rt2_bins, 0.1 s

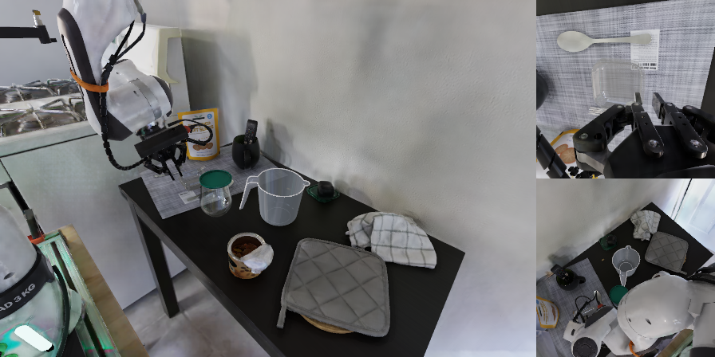R 405 261 53, 24 -5 -97, -94 23 -25, 24. Camera 104 -442 507, 60 58 -54, 71 -70 3

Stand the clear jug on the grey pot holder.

0 130 119 137 128 129 129 189
